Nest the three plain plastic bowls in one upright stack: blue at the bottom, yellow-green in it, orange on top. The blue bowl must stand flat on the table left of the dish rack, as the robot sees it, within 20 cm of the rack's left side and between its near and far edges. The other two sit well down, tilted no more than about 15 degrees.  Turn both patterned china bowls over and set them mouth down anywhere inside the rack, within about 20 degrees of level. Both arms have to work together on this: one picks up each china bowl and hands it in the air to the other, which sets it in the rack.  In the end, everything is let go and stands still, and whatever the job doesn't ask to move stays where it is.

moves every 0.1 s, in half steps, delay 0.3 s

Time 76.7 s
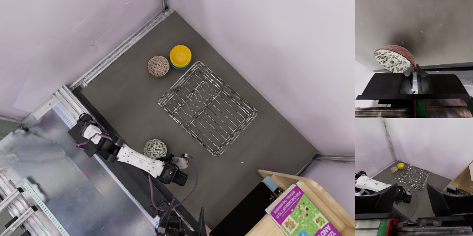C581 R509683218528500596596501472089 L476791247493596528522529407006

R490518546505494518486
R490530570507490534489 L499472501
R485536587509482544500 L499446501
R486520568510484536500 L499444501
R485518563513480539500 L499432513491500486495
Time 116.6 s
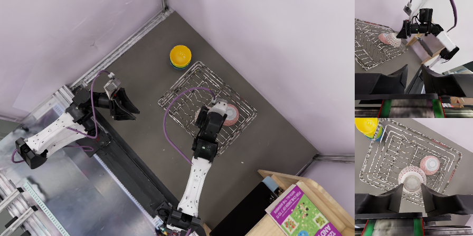C581 R537751295522571567594504466055 L460727295598495482484429431038

R492526479485498502490
R492522482487498502490
R494514486492498503490
R497506492
R498502496
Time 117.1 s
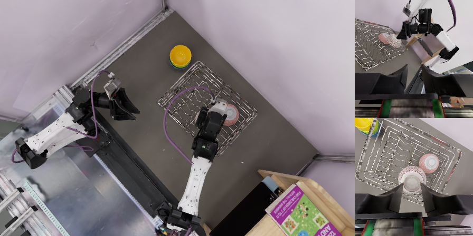C581 R537752294522574564594501466055 L460727295598495482484429431038

hold
hold
hold
R500524503
R502548504
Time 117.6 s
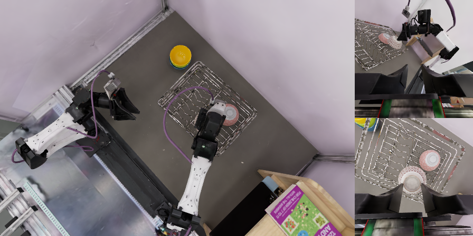C581 R536754292521576561594501467055 L460727295598495482484429431038

R503576503
R503588500
R503562503
R506544511508500497490
R509530514511500497490
R508534512508500497490
R506538505
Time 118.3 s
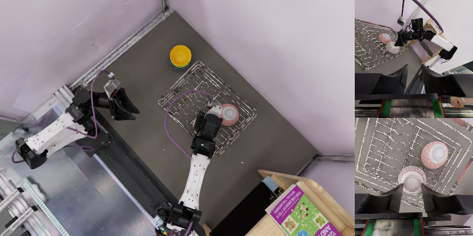C581 R536767290520579558594500467055 L460727295598495482484429431038

R504532504
R506532503
R504534501
R504536498
R504538498
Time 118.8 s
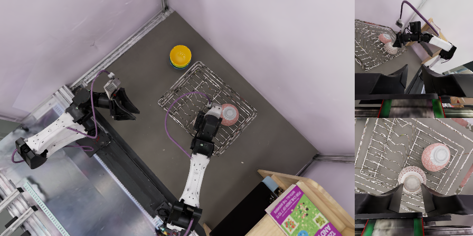C581 R536771292521576561594500467055 L460727295598495482484429431038

R503538497
R503530497
R503524497
R504518498
R504516498
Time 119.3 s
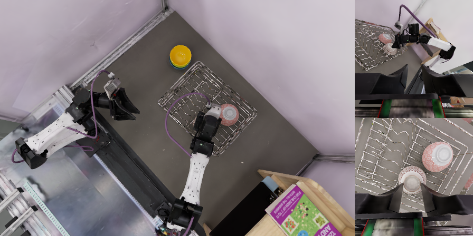C581 R536775293521576561594500467055 L460727295598495482484429431038

R503518497
R503516494
R501512496
R501504499
hold
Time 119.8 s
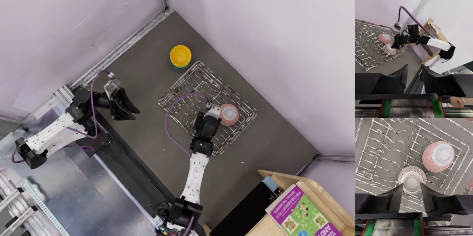C581 R536776293521576562594500467055 L460727295598495482484429431038

hold
hold
hold
R499502499500500500514
R499502499500500500513
R500500500500500500513
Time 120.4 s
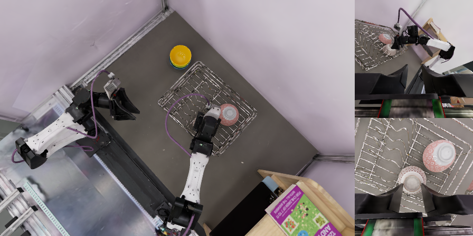C581 R536777292521576562594500467055 L460727295598495482484429431038

R497504494
R497508489
R497508489494500503500
R497508489494500503500
R497480489
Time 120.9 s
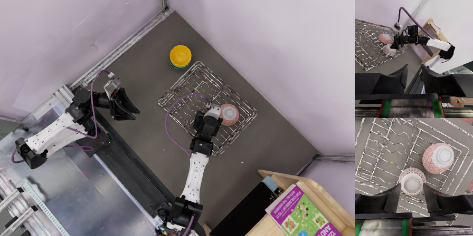C581 R537777294522574563594500467067 L460727295598495482484429431038

R495450490
R491410475
R487370464
R479374440
R473384423
R470404418
R468434413
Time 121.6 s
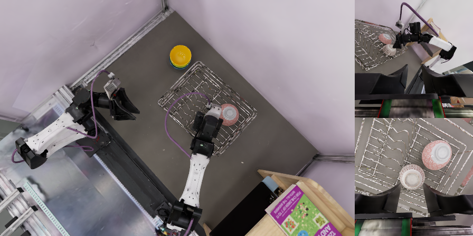C581 R535770290521578560594500467067 L460727295598495482484429431038

R468460416
R473472426
R478476439
R484478452
R486480462
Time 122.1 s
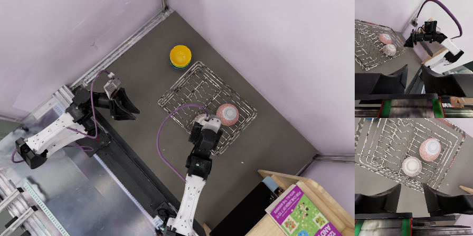C581 R531754278522575563594500467067 L460727295598495482484429431038

R487482467
R486484468
R489484471
R489482474
R491484475
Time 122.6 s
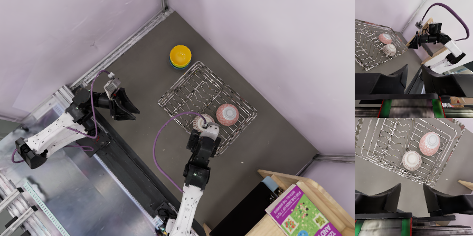C581 R529751269521576562594500467067 L460727295598495482484429431038

R489486474
R492488476
R495490482
R495490487
R495494490
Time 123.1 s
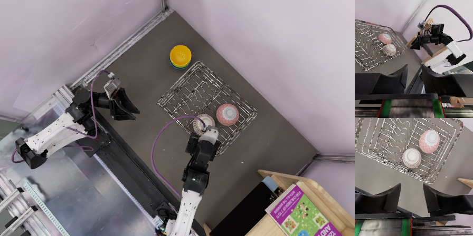C581 R528749266521576562595500467067 L460727295598495482484429431038

R494494492
R497494492
R497492492
R497494494
R497496497
hold
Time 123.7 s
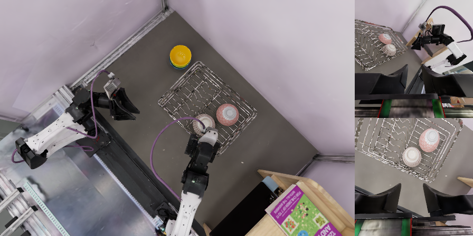C581 R527748264521576562595500467067 L460727295598495482484429431038

hold
hold
hold
hold
hold
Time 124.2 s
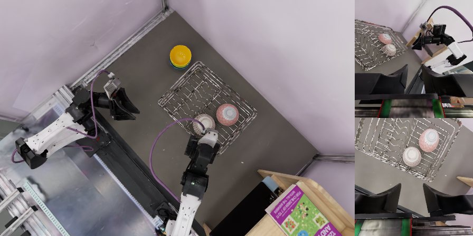C581 R527747264521576562595500467067 L460727295598495482484429431038

hold
hold
hold
hold
hold
